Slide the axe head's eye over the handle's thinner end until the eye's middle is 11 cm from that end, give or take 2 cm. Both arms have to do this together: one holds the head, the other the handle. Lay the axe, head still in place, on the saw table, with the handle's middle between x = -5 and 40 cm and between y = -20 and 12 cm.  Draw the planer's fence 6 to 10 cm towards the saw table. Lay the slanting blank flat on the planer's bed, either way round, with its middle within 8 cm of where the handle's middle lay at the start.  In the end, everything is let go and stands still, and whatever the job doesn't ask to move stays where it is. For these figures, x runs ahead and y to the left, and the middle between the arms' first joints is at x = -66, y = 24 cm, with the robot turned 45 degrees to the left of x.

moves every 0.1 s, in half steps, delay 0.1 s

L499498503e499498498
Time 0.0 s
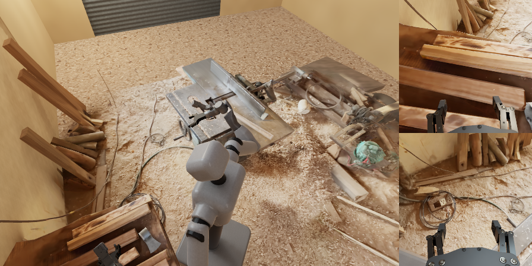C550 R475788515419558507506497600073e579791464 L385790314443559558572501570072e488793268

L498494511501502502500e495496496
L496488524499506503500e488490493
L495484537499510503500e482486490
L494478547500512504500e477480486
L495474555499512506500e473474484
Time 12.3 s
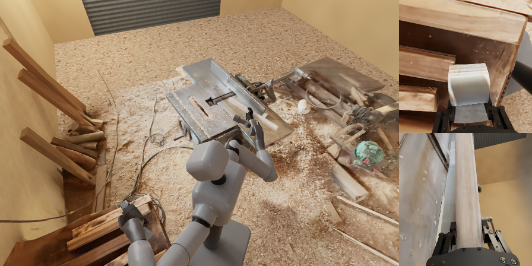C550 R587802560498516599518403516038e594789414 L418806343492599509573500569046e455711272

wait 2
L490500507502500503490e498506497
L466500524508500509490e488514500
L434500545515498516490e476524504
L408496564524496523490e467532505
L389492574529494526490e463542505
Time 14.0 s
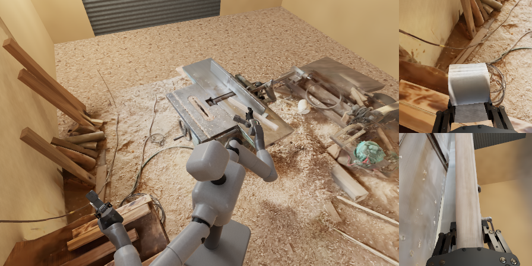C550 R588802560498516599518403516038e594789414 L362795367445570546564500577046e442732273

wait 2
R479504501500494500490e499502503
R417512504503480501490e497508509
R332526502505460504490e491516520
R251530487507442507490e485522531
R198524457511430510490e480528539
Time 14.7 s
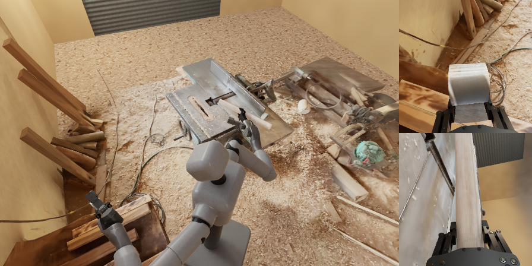C550 R559806560474512596515403517038e592792417 L362795367445570546564500577046e442732273

R167512415514420515490e478530543
R294504436508448512490e485518529
R300494408507446515490e483518530
R258482354512430518490e479520537
R313484380507446515490e482516528
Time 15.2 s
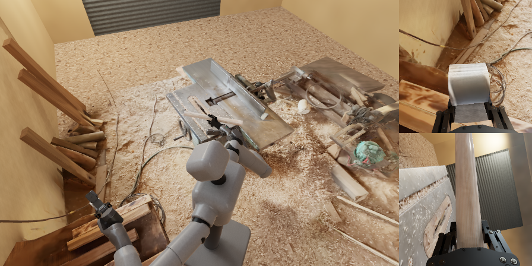C550 R493806536424497564517403515038e588797426 L362795367445570546564500577046e442732273

R349476374505452516490e481514526
R338468334509440521490e480516532
R333458301508430523490e476516537
R393464345505448518490e482512528
R440478403502470511490e488508515
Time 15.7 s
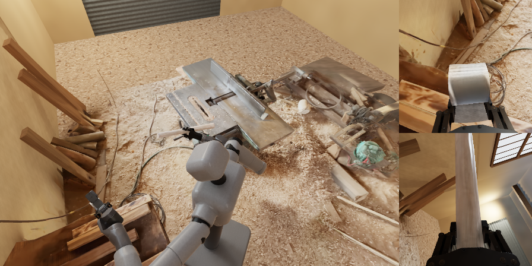C550 R459798498404481522524405519038e584800433 L362795367445570546564500577046e442732273

R475488461500488504490e494504506
R493494490
R498496497
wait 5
R490504495e494504499
R465512480498498497490e484512501
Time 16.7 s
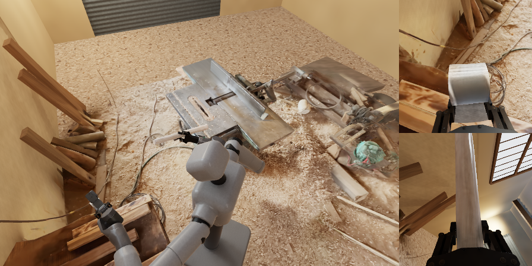C550 R455797493404479516524405520038e581802435 L362795367445570546564500577046e442732273

R431522459495496492490e467522505
R397520433495492489490e450532511
R374512408497488488490e433538515
R360500386497486485490e419540519
R357484367499484484490e409538521
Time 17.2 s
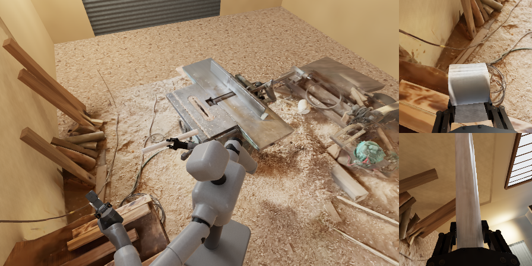C550 R430804476401493511510403524038e569808438 L362795367445570546564500577046e442732273

R362466349503480486490e401532524
R378452341507480488490e396524527
R397442338508482490490e396516527
R418436341510484489490e398508526
R442438352511484491490e403502522
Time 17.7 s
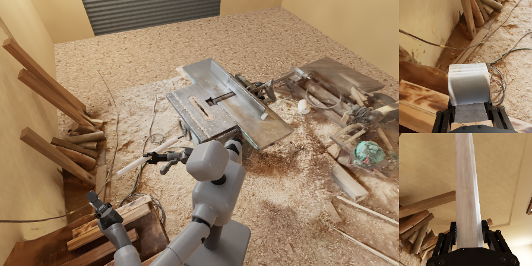C550 R402796438400508497492402519038e546813443 L362795367445570546564500577046e442732273

R461440370511486495490e415496519
R478452395509490496490e432492516
R488462422508492497490e448492512
R495476451504494500490e468494506
R497486481e487498501
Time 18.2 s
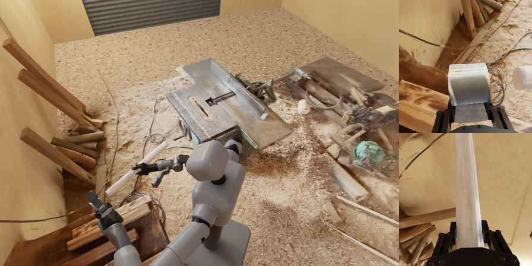C550 R396786415401513489486402512038e530813447 L362795367445570546564500577046e442732273

R500496496
hold
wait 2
R492500498 L505500504
R484504494 L508500509
R480506491 L510500512
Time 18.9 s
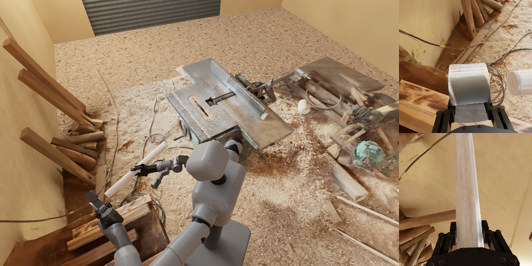C550 R395786414401513489486402512038e528812447 L362795368445570546563500577046e442732273

R480506491502500499490 L509500513
R483502492 L510500512
R486500490 L509500511
R487500487 L509500511
R489502486 L508500512
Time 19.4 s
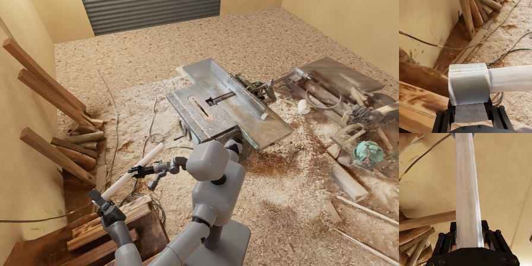C550 R391787411402513489486402511038e524812445 L365794370445570546563500577046e441732274

R485500484 L513500516e493510504
R481500479e475494502 L515500519e492512505
R480498477e473492506 L517502520
R481498479 L515502516
R484498482 L514500517
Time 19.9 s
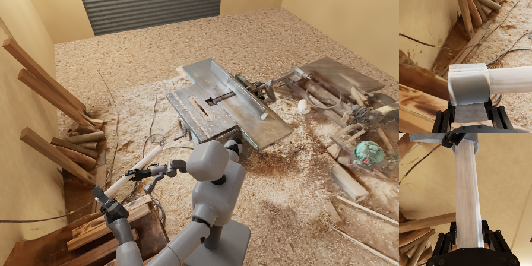C550 R387787407402514489485402511038e519811444 L368794374445570546563500577046e440732275

R484498482 L513500516
R486498485 L511500514
R487498487e480490510 L509502511
R488498489e479490516 L509502511
R489500490 L509500511e495512503
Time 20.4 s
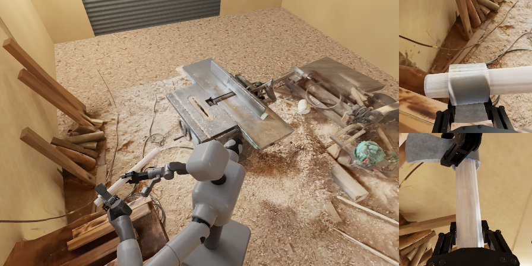C550 R384787403402513489485402511038e515810443 L370795377445570546563500577046e439732276

R490500492 L508500509e494514502
R492500491 L507502507
R492498491 L506502506
R493500493e485490514 L504500507
R492498495e484488520 L504500507
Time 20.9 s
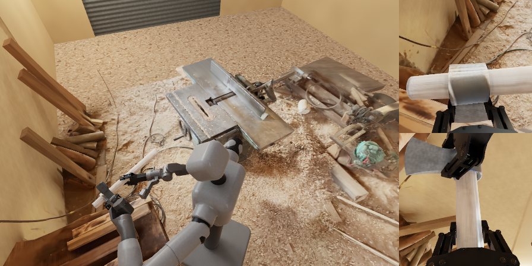C550 R382787400402513489485402512038e512809444 L371794379445570546564500577046e438733277

R493498497 L506502506
R493500497 L506502506
R492500495 L506502506
R493498493 L504502507e495512503
R494498494e486490511 L505502508e495514503
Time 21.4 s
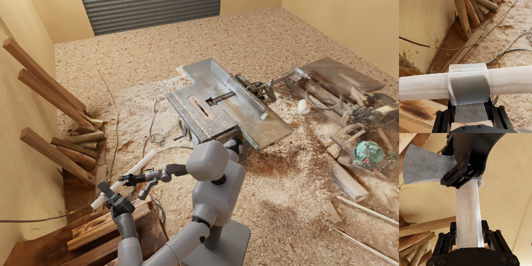C550 R381787399402514489485402511038e510807446 L372794380444570546563500577046e438734277

R494498494e485488514 L506504506
R492500498 L505504504
R493500497 L506504506
R492500495 L506502506
R495498496 L505502504
